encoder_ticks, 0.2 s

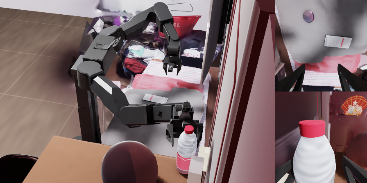R joints -87 38 23 -34 9 -48 45, 643 -718 614, 16 -99 2, -99 -16 0, 80. L joints 107 -45 -115 108 89 -30 -72, 488 188 278, 0 0 -100, -100 0 0, 61. Torso joints 60. Base. Camera 668 -1576 1478, -17 78 -61, 98 22 0
1056,2479,2310,1663,2151,1498,2557,80,3264,1535,741,3271,3055,1709,1228,61,60,0,0,2048

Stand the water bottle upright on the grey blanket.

1052,2477,2308,1671,2149,1501,2550,38,3264,1535,741,3271,3055,1709,1228,61,60,0,0,2048
